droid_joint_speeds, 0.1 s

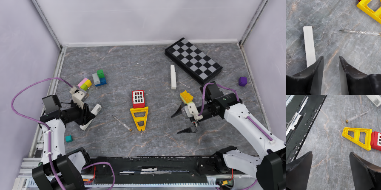R joints 20 64 46 -56 -68 -85, 138 -99 176, -23 90 -36, 93 31 20, 66. L joints 25 57 33 -41 48 44, 220 283 108, 58 -56 -59, -58 -79 18, 25. Camera -164 13 955, 49 3 -87, 0 -100 -3

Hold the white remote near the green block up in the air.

[0.00, 0.00, 0.00, 0.00, 0.00, 0.00, 0.22, -0.01, 0.07, -0.02, 0.22, -0.08, 0.01, 0.47]
